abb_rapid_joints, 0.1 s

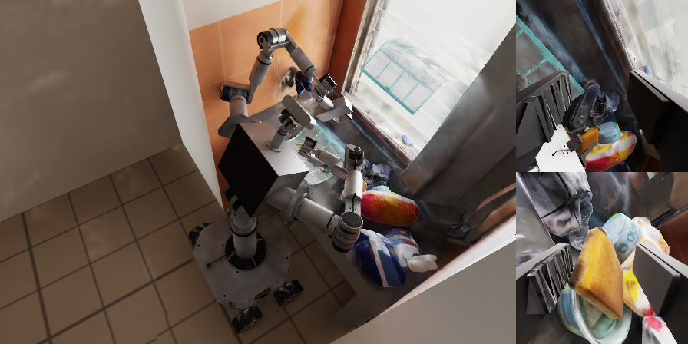R joints 19 109 -12 -54 45 127 85, 376 -141 83, 63 -67 -40, -22 -64 74, 58. L joints -103 85 -145 99 -120 -66 22, 421 73 302, 64 -7 -77, 65 -50 58, 52. Camera -468 -623 1440, 28 47 -84, 86 -51 0
T_ROB_R: MoveAbsJ [18.9,108.8,-11.8,-53.8,44.9,127.5,84.9], vmax, fine, tool0;
T_ROB_R: g_MoveTo 57.5;
T_ROB_L: MoveAbsJ [-102.8,85.4,-144.6,99.2,-119.9,-66.4,21.9], vmax, fine, tool0;
T_ROB_L: g_MoveTo 52.1;

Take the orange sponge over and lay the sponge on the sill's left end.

T_ROB_R: MoveAbsJ [19.1,108.3,-10.6,-54.2,44.2,128.0,79.7], vmax, fine, tool0;
T_ROB_R: g_MoveTo 58.1;
T_ROB_L: g_MoveTo 50.9;
